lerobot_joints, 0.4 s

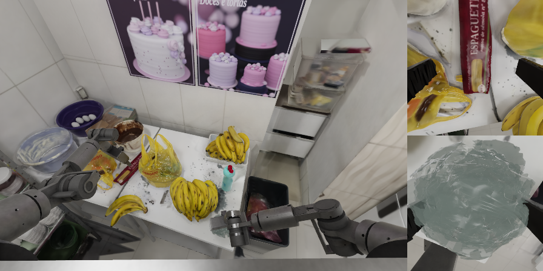R joints 125 -88 -15 50 36 -55 -94, 382 -107 26, 17 3 -99, 18 -98 0, 90. L joints 39 81 -103 -24 7 65 27, 716 475 130, 18 -10 -98, -50 -87 -1, 96. Torso joints 433. Base. Camera 61 -1 1087, 66 0 -75, -1 -100 0
{"right_j1.pos": 125.5, "right_j2.pos": -88.4, "right_j3.pos": -15.0, "right_j4.pos": 50.0, "right_j5.pos": 35.5, "right_j6.pos": -55.2, "right_j7.pos": -93.9, "right_grip.pos": 94, "left_j1.pos": 38.6, "left_j2.pos": 81.2, "left_j3.pos": -103.2, "left_j4.pos": -23.8, "left_j5.pos": 7.3, "left_j6.pos": 65.1, "left_j7.pos": 26.6, "left_grip.pos": 100, "t1.pos": 432.9, "forward.pos": 0.0, "left.pos": 0.0, "turn_left.pos": 0.0}

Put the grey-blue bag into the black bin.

{"right_j1.pos": 125.5, "right_j2.pos": -88.4, "right_j3.pos": -14.9, "right_j4.pos": 50.0, "right_j5.pos": 35.6, "right_j6.pos": -55.2, "right_j7.pos": -94.0, "right_grip.pos": 60, "left_j1.pos": 38.6, "left_j2.pos": 81.2, "left_j3.pos": -103.2, "left_j4.pos": -23.8, "left_j5.pos": 7.3, "left_j6.pos": 65.1, "left_j7.pos": 26.6, "left_grip.pos": 100, "t1.pos": 432.9, "forward.pos": -0.2, "left.pos": 0.1, "turn_left.pos": 0.0}
